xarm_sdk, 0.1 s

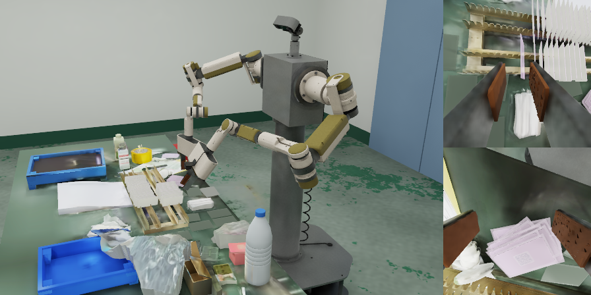R 423 -222 44, 1 -5 -100, -34 94 -5, 84. L 536 134 141, 52 -19 -83, 1 -97 23, 25. Camera 941 1678 880, -32 -88 -34, -94 34 0
right.set_servo_cartesian([423.4, -222.4, 44.5, -177.3, -0.2, -160.2])
right.set_gripper_position(850)
left.set_servo_cartesian([536.1, 133.8, 141.1, 164.4, -30.3, 8.6])
left.set_gripper_position(253)

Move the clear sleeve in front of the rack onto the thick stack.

right.set_servo_cartesian([450.1, -178.6, 56.6, -178.2, 0.2, -161.7])
left.set_servo_cartesian([537.4, 134.7, 142.7, 164.5, -30.2, 8.6])
left.set_gripper_position(249)
